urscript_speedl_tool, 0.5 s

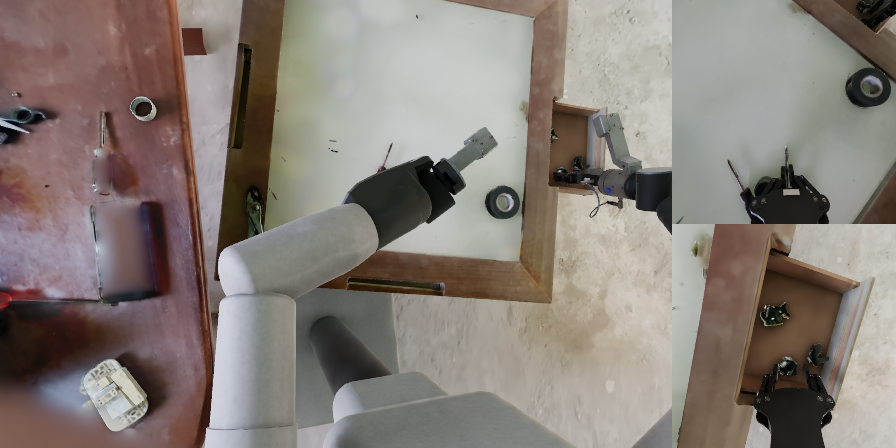R 742 871 175, 10 96 26, 98 -13 14, 44. L 318 839 128, 20 97 16, 63 -1 -78, 5. Camera 849, 17 98 5, 99 -17 0

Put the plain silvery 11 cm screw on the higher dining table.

speedl(in_tool([0.010, 0.004, -0.048, 0.00, 0.00, 0.00]), a=5) # right
rq_move(92) # right
speedl(in_tool([0.010, -0.001, -0.032, 0.01, 0.00, 0.00]), a=5) # left
rq_move(255) # left
